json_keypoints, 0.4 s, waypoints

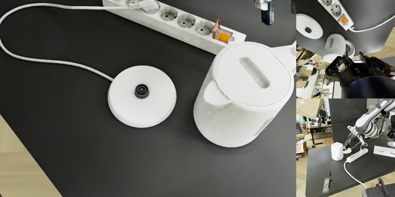R 557 284 170, 19 52 -83, -92 39 3, 50. Camera 940 382 539, -30 -32 -90, -73 68 0
{"arm": {"points": [533.6, 222.0, 270.0, 588.7, 270.6, 168.9, 524.5, 297.9, 171.2]}}

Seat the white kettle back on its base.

{"arm": {"points": [515.4, 226.5, 224.8, 580.6, 280.7, 133.0, 517.7, 311.1, 132.9]}}
